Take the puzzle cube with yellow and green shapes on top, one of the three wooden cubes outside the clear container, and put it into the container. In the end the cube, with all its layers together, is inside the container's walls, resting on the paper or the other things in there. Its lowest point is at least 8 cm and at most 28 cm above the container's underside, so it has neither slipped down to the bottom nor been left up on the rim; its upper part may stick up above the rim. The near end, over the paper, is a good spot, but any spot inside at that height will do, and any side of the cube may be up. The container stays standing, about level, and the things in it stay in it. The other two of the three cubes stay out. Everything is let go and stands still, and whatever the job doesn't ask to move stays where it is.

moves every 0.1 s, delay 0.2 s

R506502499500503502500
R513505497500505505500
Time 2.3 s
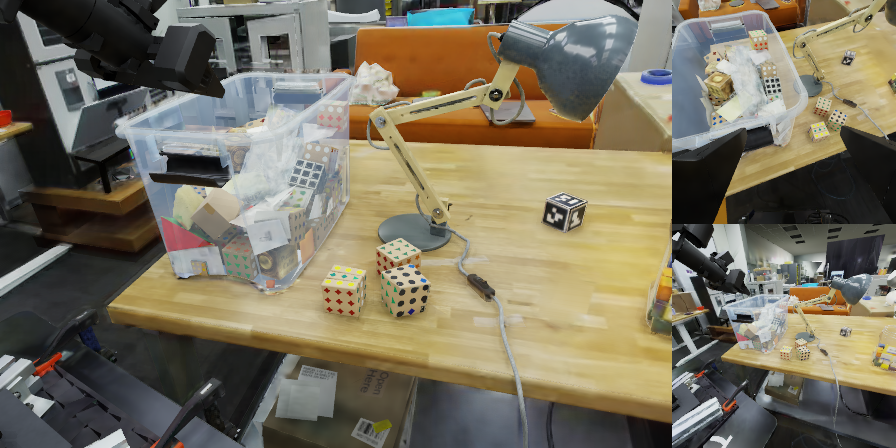C529 R452530390542565563582503443086

R520507495499508508500
R523509495499510510500
R528511494499513511500
R532513493499515512500
R533513493499515513500
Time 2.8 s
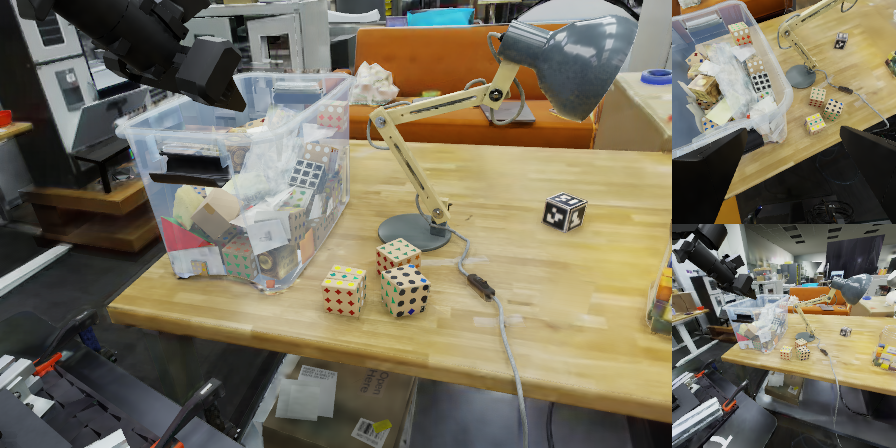C529 R461534388541572556572512432086

R533514493499515514500
R532515495499515514500
R532516495499515514500
R529519497499515514500
R527521499499515514500
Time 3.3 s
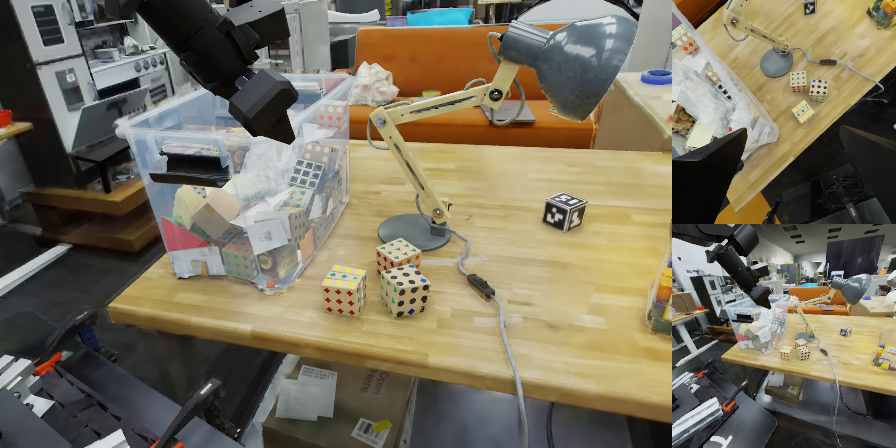C529 R478541385536583543547524415086

R525523503498515513500
R524525504497515513500
R522528506497515513500
R521529507498516513500
R517532509497516513500
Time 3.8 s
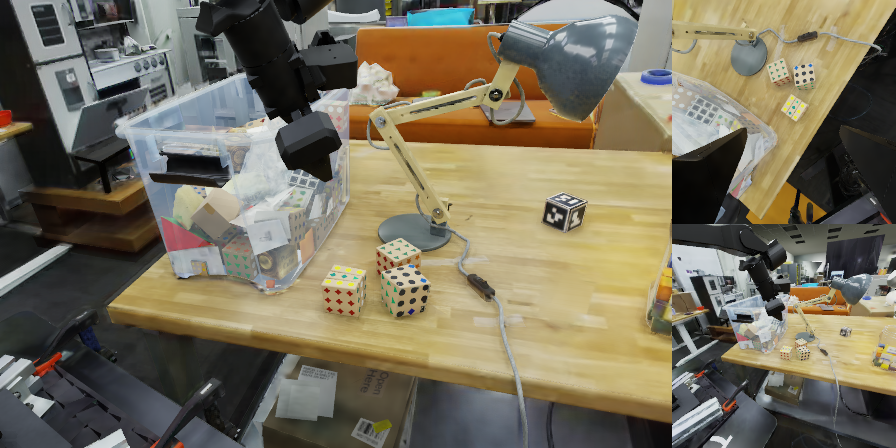C529 R490554387525592531518528406086

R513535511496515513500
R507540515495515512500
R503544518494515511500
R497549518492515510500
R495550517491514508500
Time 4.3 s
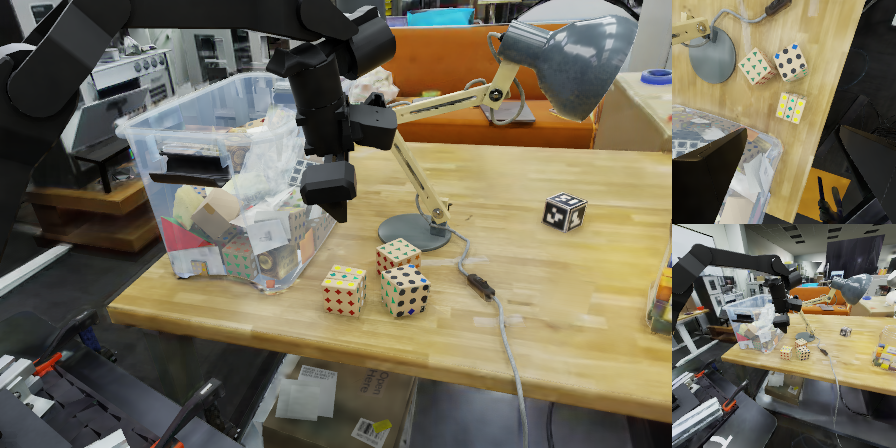C529 R495573394511598519487520403086

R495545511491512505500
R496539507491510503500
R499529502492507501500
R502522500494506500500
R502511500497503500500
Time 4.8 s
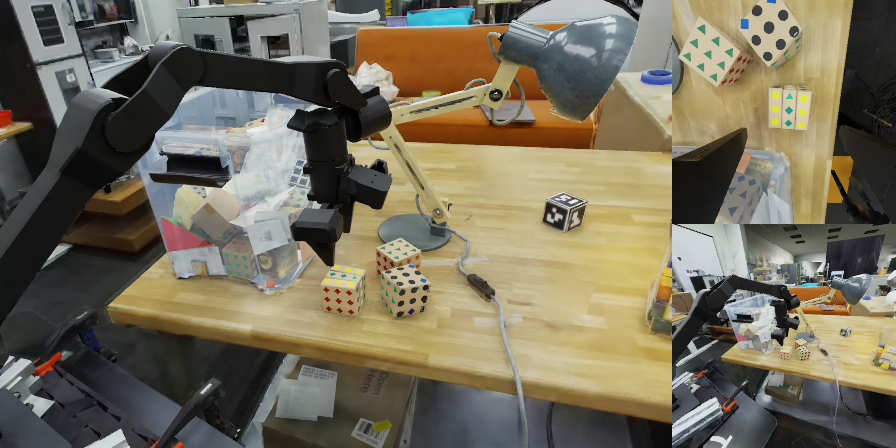C529 R492595399504600501467502406086

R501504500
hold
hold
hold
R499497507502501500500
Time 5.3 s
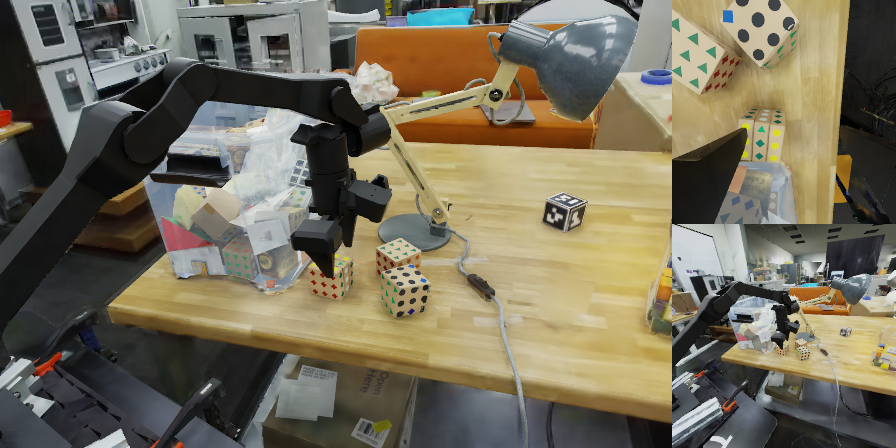C529 R493598399504600498465499406086

R496496514504502502500
R494497517506504505500
R494499517508505507500
R495503514510507508500
R495506512511508509500
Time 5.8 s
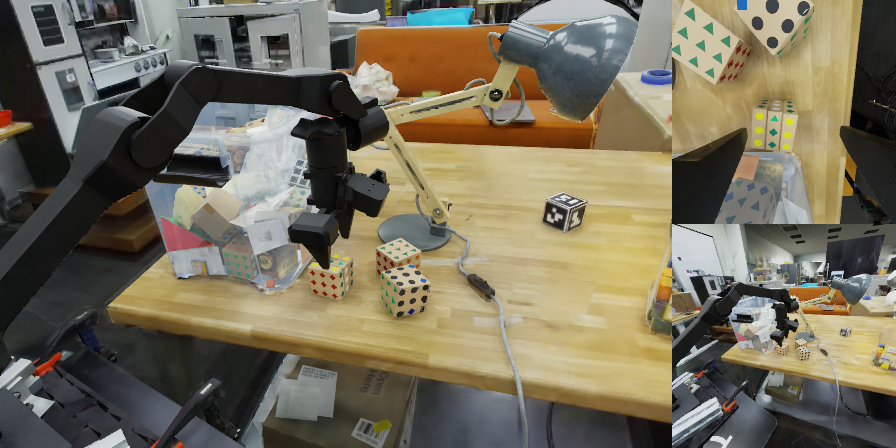C529 R491597404499600505461504408086

R496517510509506508500
R497525509507505507500
R498528507504503503500
R499526504
R499522503
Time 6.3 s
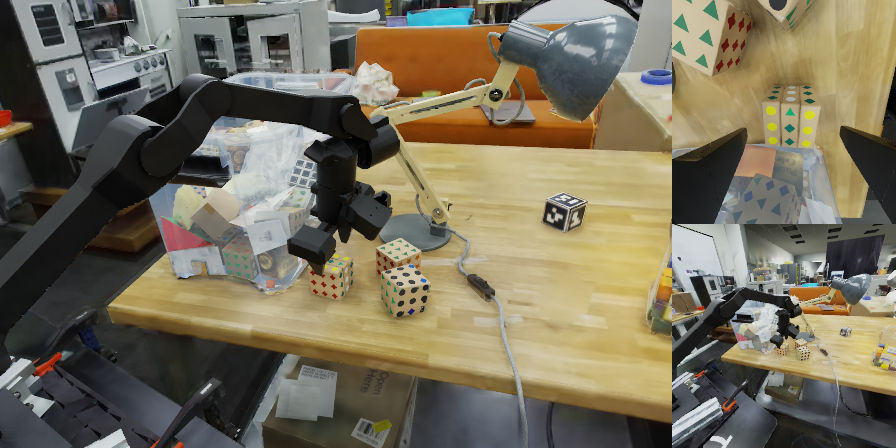C529 R489605409489597519451511414086

R499519502
R499515502500500500460
R500512501500500501460
R500506500500500501460
R501502500500500500460
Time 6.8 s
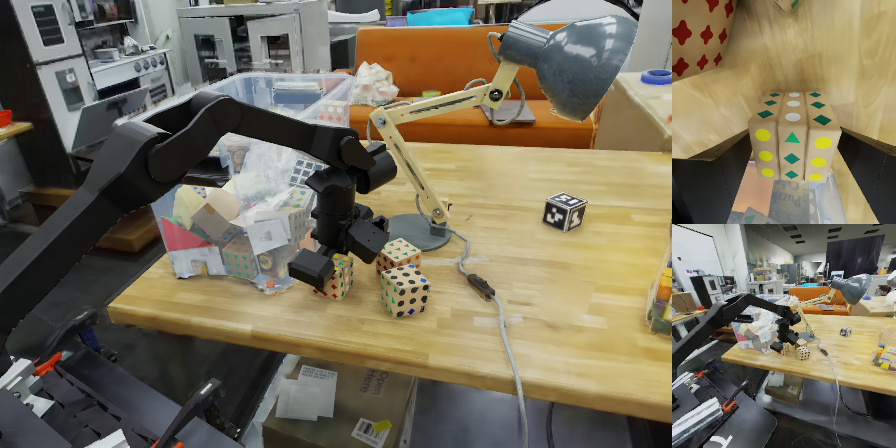C529 R489613410489597520451512414055

R499502499499500500460
R500502499499501500460
R500502499500500500460
hold
hold
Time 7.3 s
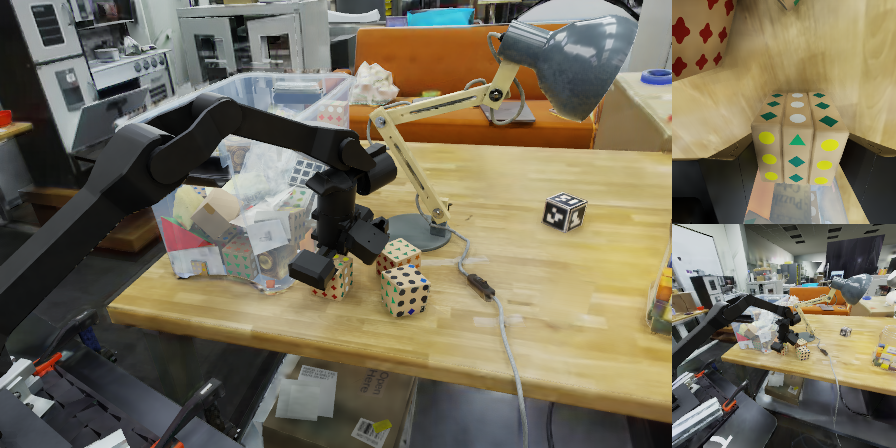C529 R489613411489597520451512414054

R499502500
hold
R501491498500498499490
R503481496500495498490
R506467493501492496490
R509455493503490493490
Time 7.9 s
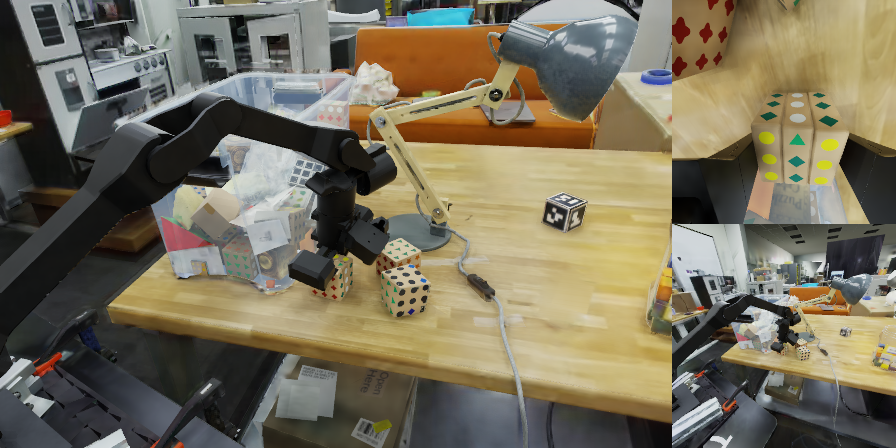C529 R489612410489598519453512412054

R510450491503489491490
R509450490502488491490
R509457490502490492490
R508463492502492493490
R504479496501495496490
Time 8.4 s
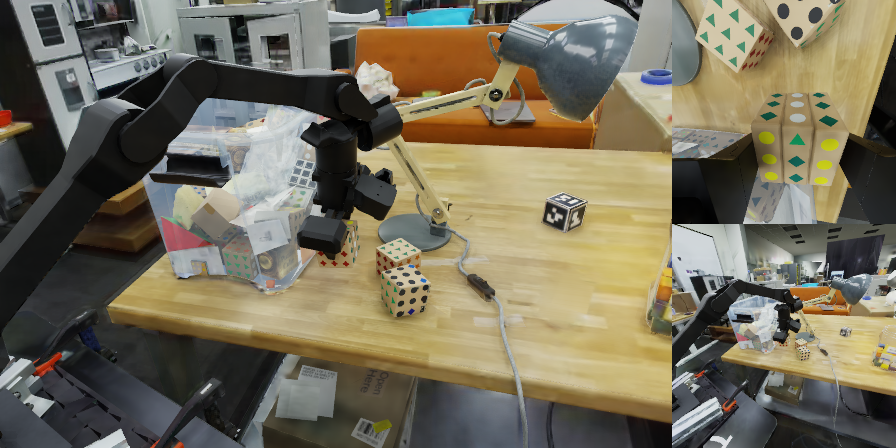C529 R493590405497598521473519406054

R501491499
R500497501
R500498500
R501497501
R501496501
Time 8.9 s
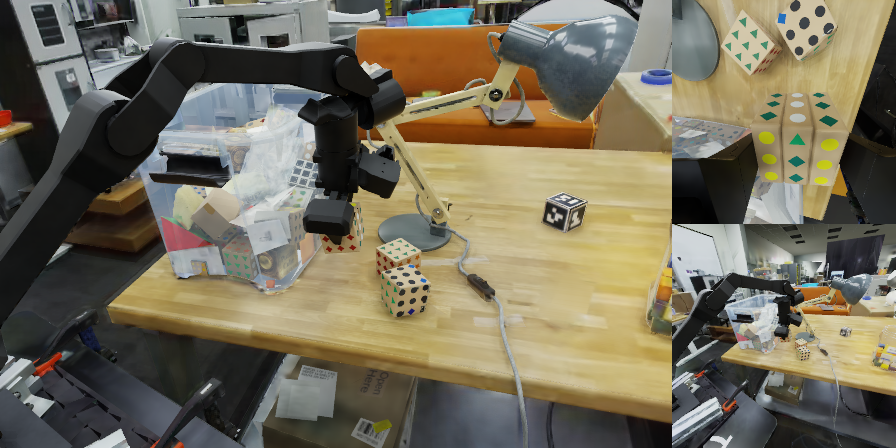C529 R494586403499598521477520405054

R501497501
hold
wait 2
R502489497501497498490
R504478493501495495490
R505465490501492492490
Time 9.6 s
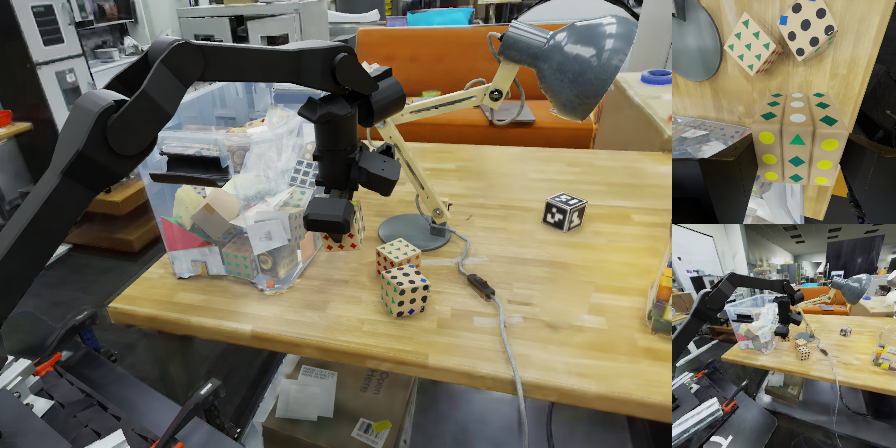C529 R494585403500598522478521405054

R505459489501490490490
R503455487502487489490
R501453487502487488490
R498453488502487487490
R496454490502486487490
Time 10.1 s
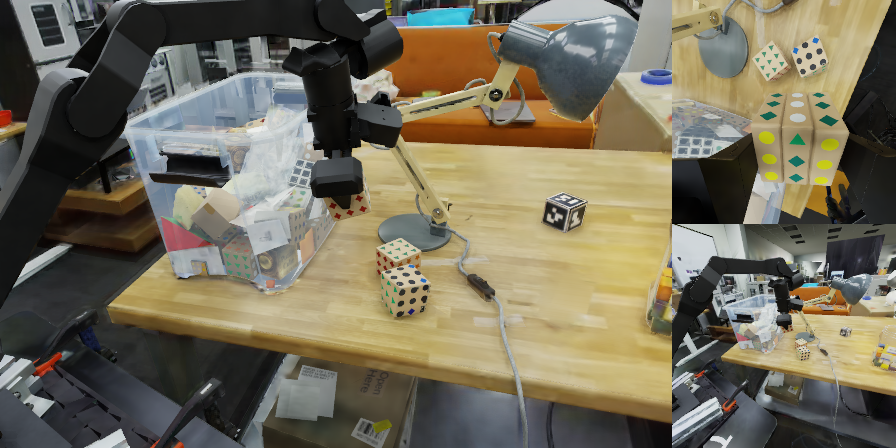C529 R496564398511596527500527404054

R493455491502487487490
R491456493502487487490
R487459497502487487490
R483461501502486487490
R476466509501485488490
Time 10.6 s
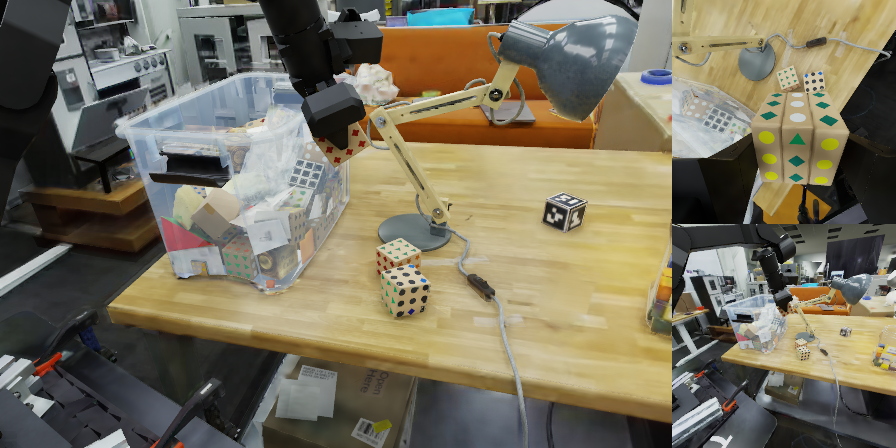C529 R492542394525590535528527408054

R472469516500484489490
R466477524499484491490
R462483530499483492490
R460495535498484493490
R460502537497484494490
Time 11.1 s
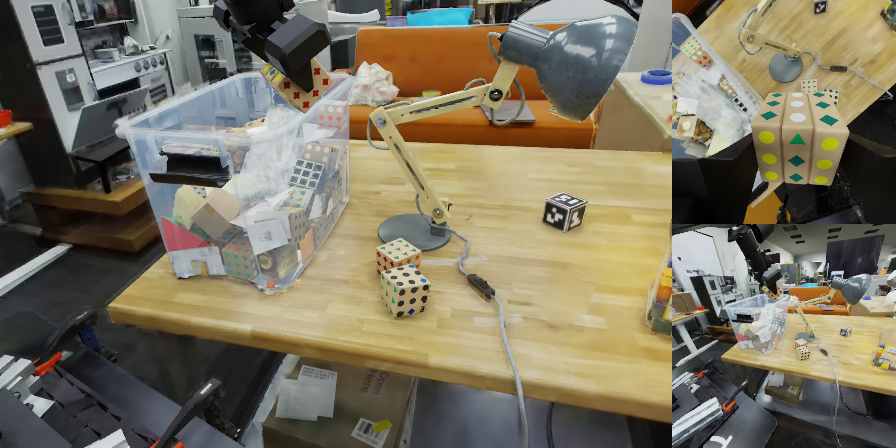C529 R477528403529585543557521421054

R465515538495484495490
R469522539494484496490
R475532537494485497490
R478537536493485498490
R482539532494486499490
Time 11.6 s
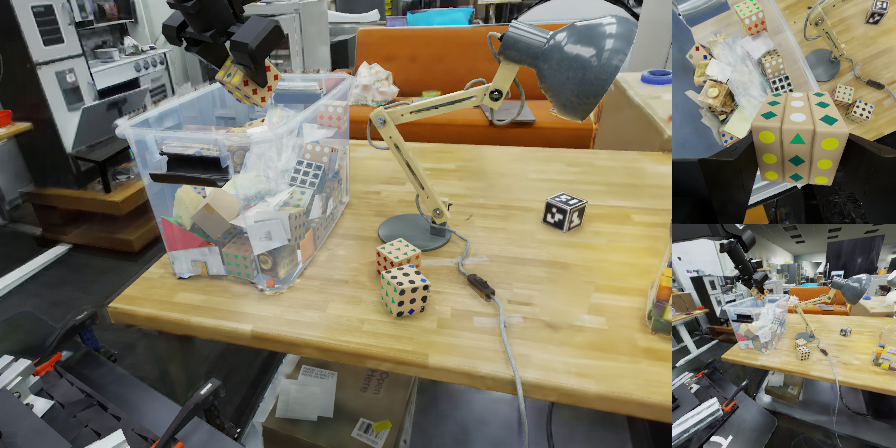C529 R460536422524587544579509439054

R484539530494487499490
R488534525495489498490
R490530521496491498490
R492523515497493499490
R494519512498495499490
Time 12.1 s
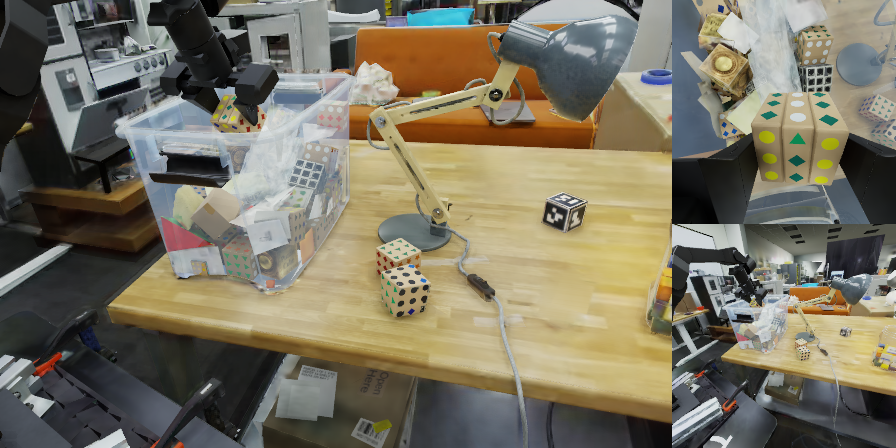C529 R452554435516590540590503457054

R497510507499497499490
R499503503
hold
hold
hold
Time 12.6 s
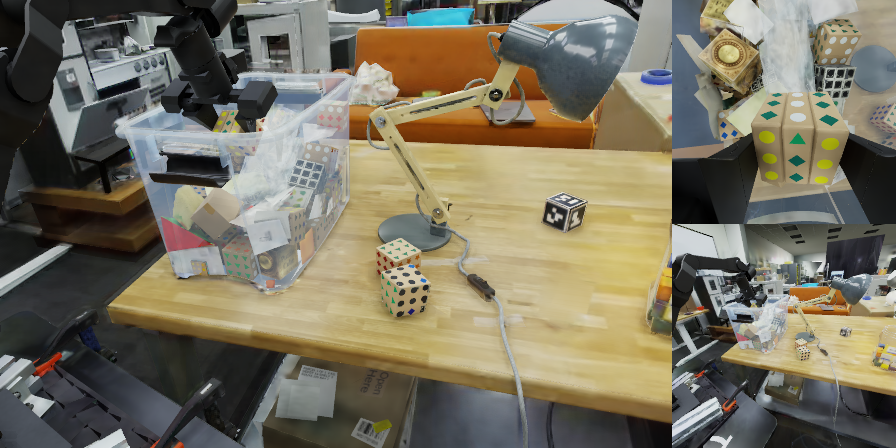C529 R451559438515591539592501461054

hold
R501509501498500501490
R503516503497500501490
R503523504495500502490
R503528504493500503490
R502529503493500503490
R502529502494501503490
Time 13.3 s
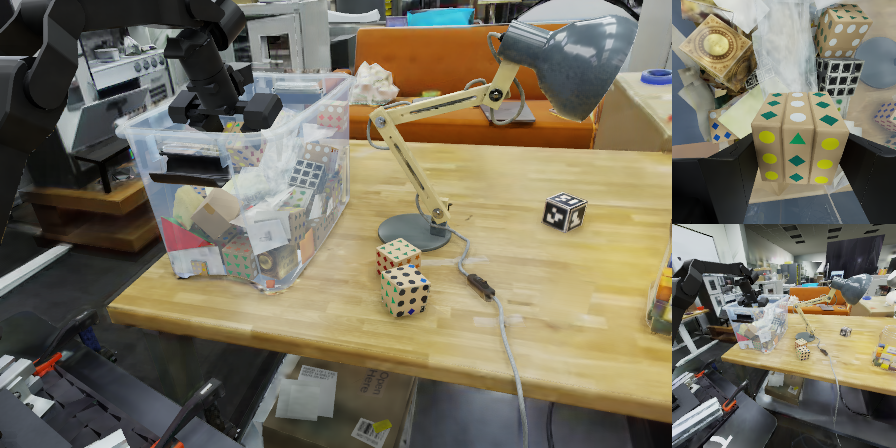C529 R452568439513593533592501461054

R501525502496501502490
R501521502
R500515501
R501512500
R501505499
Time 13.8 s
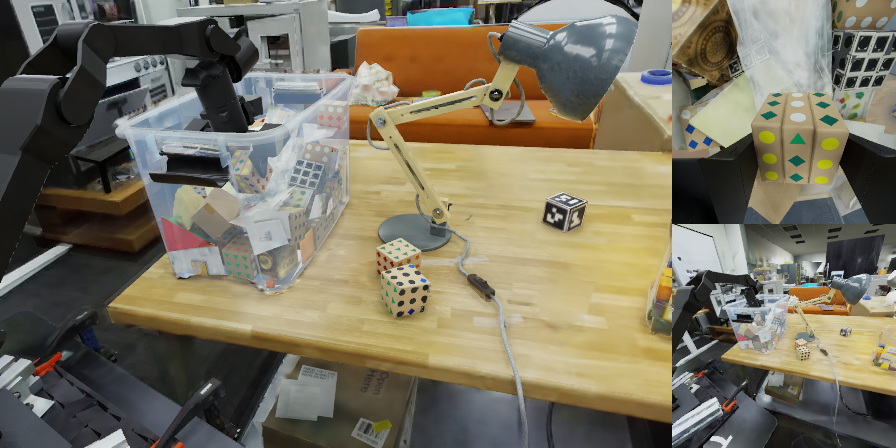C529 R452580440511596527592501461054

R500501500
hold
hold
hold
hold
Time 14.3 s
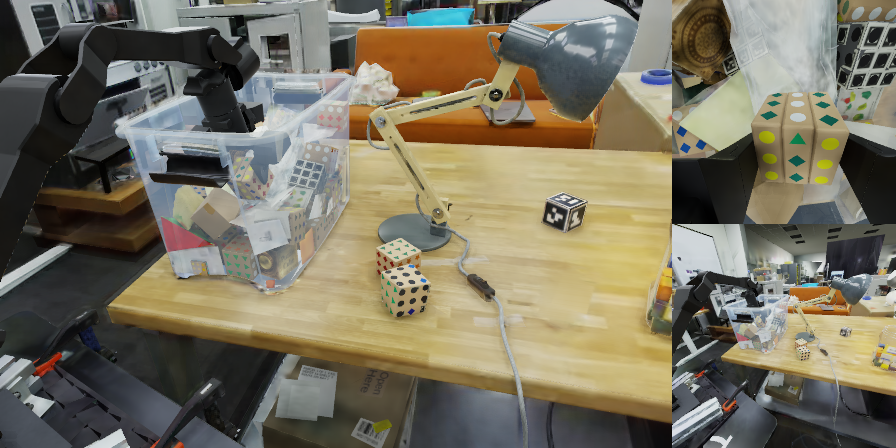C529 R452581440511596527592501461054

R500500500500500500533
R500499500500500500533
R499492498499500500530
R499485497500500500509
R498475495502500499500
R497469494504500499500
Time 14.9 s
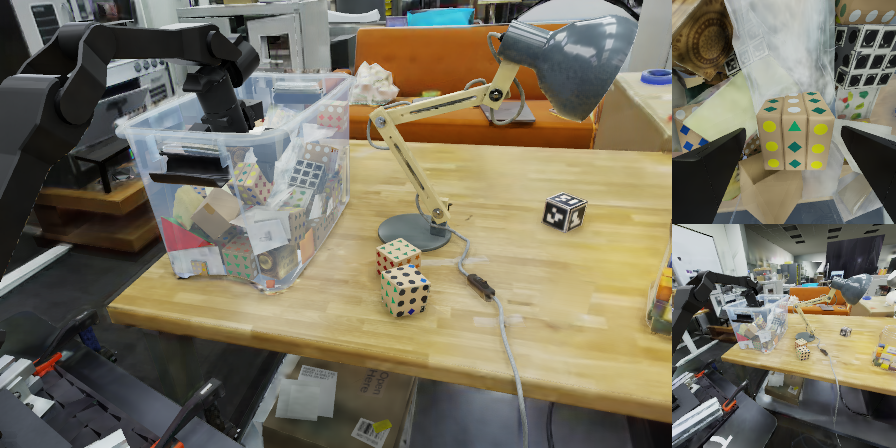C529 R452578439511596527592501461086

R496460492507500497500
R496454492509500496500
R496453491510500496500
R496454491510500496500
R496460492508500497500
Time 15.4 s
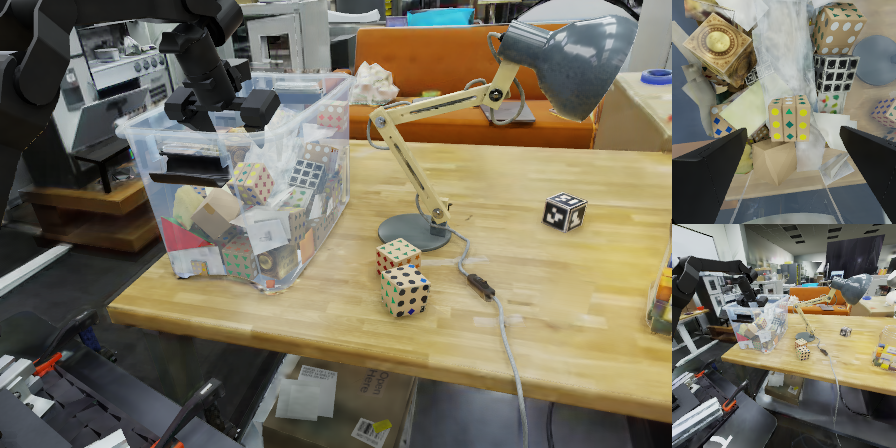C529 R451558436516591539592501461086

R497466493506500498500
R497475495503500499500
R498480496502500499500
R499489498
R500497499
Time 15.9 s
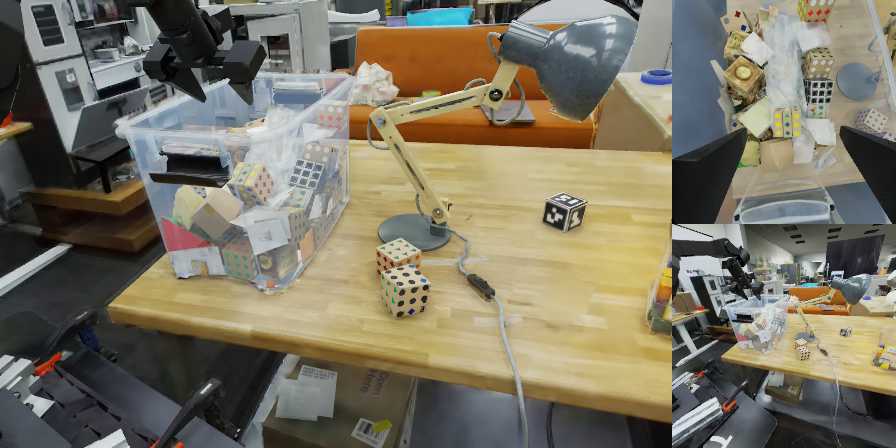C529 R450542433519586547592501461086

hold
hold
hold
hold
hold
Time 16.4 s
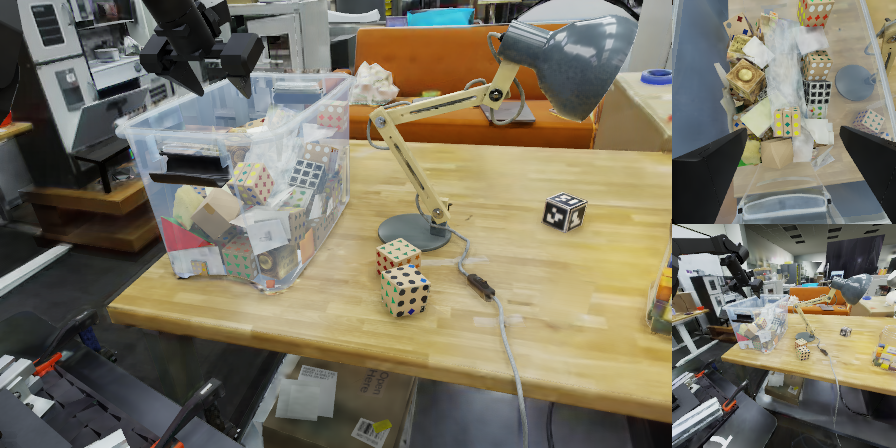C529 R450541433519586547592501461086

hold
hold
hold
hold
hold
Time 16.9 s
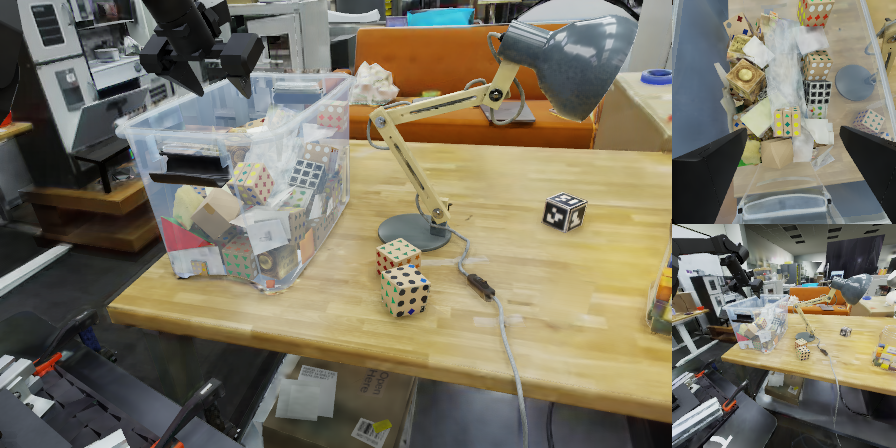C529 R450541433519586547592501461086

hold
hold
hold
hold
hold
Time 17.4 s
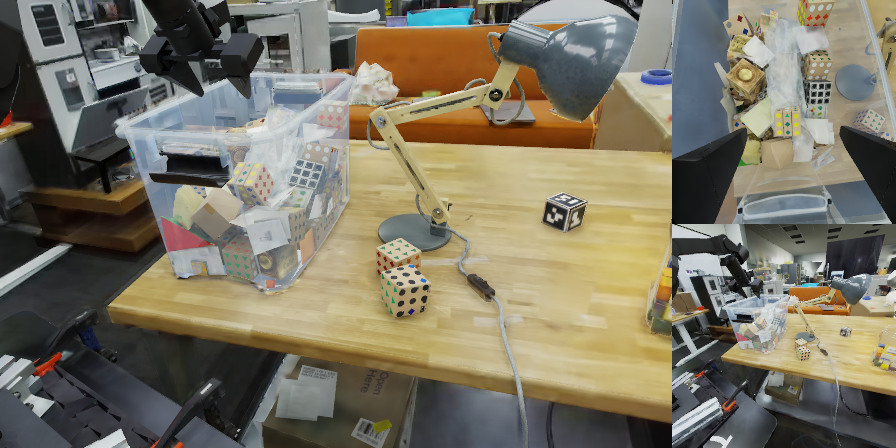C529 R450541433519586547592501461086

done
